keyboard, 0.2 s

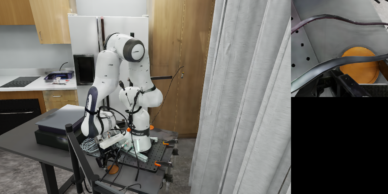R -182 754 814, 33 89 -33, -69 -1 -72, 67. Camera 769, 0 37 93, 100 0 0

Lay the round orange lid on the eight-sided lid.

> a4 r4 w1 x40
